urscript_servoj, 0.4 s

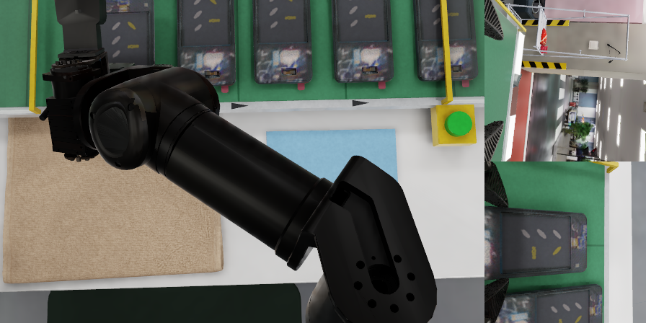R joints -71 -19 84 -74 -124 26 -64, 569 -17 73, 43 1 -90, 1 -100 -1, 86. L joints 21 19 8 -112 25 -2 5, 497 362 165, 100 9 -4, 9 -99 8, 94. Camera 341 -201 840, 12 2 -99, -2 -100 -3
servoj([-1.2387, -0.3238, 1.4674, -1.2855, -2.1632, 0.4575, -1.1244]) # right
rq_move(23) # right
servoj([0.3728, 0.3381, 0.1320, -1.9487, 0.4281, -0.0435, 0.0932]) # left
rq_move(0) # left

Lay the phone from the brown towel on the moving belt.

servoj([-1.2781, -0.2224, 1.4946, -1.0563, -2.1362, 0.5157, -1.0122]) # right
rq_move(65) # right
